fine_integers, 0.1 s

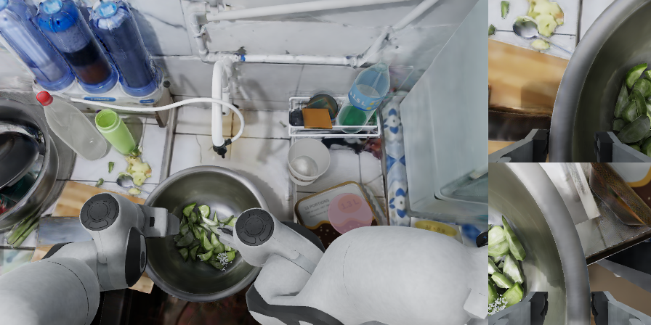R 261 -65 102, -6 -7 -100, -67 -74 10, 38. L 415 200 105, 10 -3 -99, -31 -95 0, 38. Camera 156 14 1009, 36 -12 -93, -31 -95 0
26114,-6531,10154,28493,-10929,-497,3798,41489,19981,10466,30827,-4887,1563,3774

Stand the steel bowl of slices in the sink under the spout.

26239,-6467,9956,28492,-10938,-491,3277,41590,20089,10282,30831,-4906,1645,3227
